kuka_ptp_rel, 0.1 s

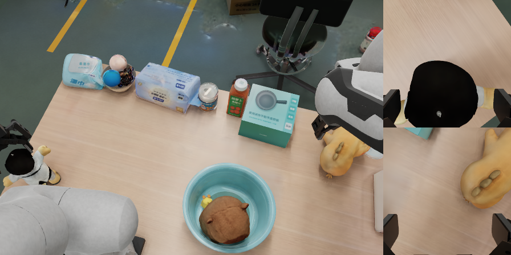R joints 19 -24 -19 -153 -10 129 -63, 389 -250 239, 0 0 -100, 43 -90 0, 85. L joints 10 -27 58 -155 25 120 125, 136 533 164, -12 -26 -96, -82 57 -6, 85. Camera -109 -14 968, 49 13 -86, 26 -97 0

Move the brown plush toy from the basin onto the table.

R: GRIP(84.6)
L: PTP_REL {A1 0.07, A2 -1.33, A3 -2.09, A4 0.66, A5 -0.67, A6 -1.80, A7 -1.21}
L: GRIP(85.0)
